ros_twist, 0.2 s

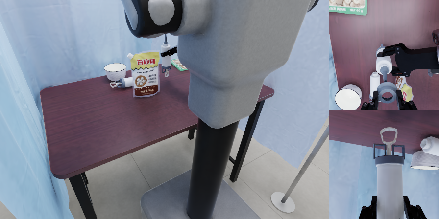R 449 -74 161, 86 24 -45, -31 95 -10, 43. L 442 -60 297, 4 -10 -99, -100 -2 -4, 30. Camera -365 418 483, 71 -42 -57, -51 -86 1

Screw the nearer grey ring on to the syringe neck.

right_twist: {linear: {x: 0.000, y: 0.000, z: 0.000}, angular: {x: 0.00, y: 0.00, z: 0.00}}
right_gripper: {position: 0.030}
left_twist: {linear: {x: 0.009, y: -0.011, z: -0.001}, angular: {x: 0.01, y: 0.01, z: 0.01}}
left_gripper: {position: 0.018}
